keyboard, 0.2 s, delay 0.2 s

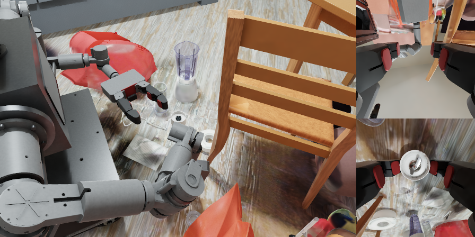R -16 1145 543, -19 98 7, -98 -19 4, 63. L -108 774 706, 60 -12 -79, 79 -5 61, 106. Camera 1179, 0 76 65, 100 0 0

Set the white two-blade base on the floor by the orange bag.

R> d7 r1 w2 q1 l1 x11 L> x1
